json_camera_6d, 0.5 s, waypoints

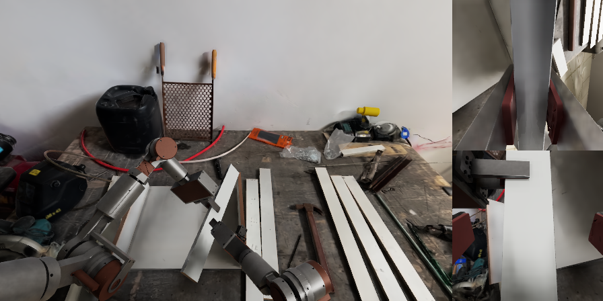R -12 256 683, -41 -9 91, 61 71 34, 84. L -42 213 787, 61 71 35, 73 -33 -60, 15. Base. Camera 911, 0 -76 -65
{"right": {"position": [-0.012, 0.256, 0.683], "rotation": [0.676, -0.697, 0.239, 0.613, 0.712, 0.344], "gripper": 0.084}, "left": {"position": [-0.042, 0.213, 0.787], "rotation": [0.317, -0.620, 0.718, 0.729, -0.325, -0.603], "gripper": 0.015}, "base": [0.000, 0.000, 0.000]}

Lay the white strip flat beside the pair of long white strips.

{"right": {"position": [-0.013, 0.257, 0.683], "rotation": [0.676, -0.697, 0.240, 0.612, 0.712, 0.345], "gripper": 0.084}, "left": {"position": [-0.038, 0.213, 0.784], "rotation": [0.325, -0.619, 0.715, 0.722, -0.326, -0.610], "gripper": 0.000}, "base": [0.000, 0.000, 0.000]}
